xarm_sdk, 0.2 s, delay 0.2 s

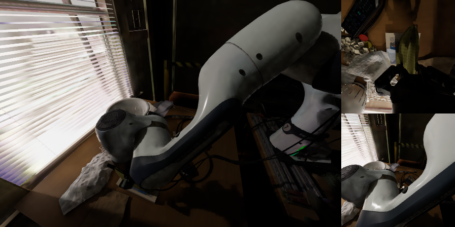R 660 327 79, 2 -1 -100, 7 100 -1, 40. Camera 476 481 596, 20 -74 -64, -97 -26 1
arm.set_servo_cartesian([660.2, 327.0, 78.8, -179.3, 0.9, 175.8])
arm.set_gripper_position(389)

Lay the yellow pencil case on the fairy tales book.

arm.set_servo_cartesian([668.9, 329.5, 72.1, -180.1, 0.0, 174.3])
arm.set_gripper_position(17)
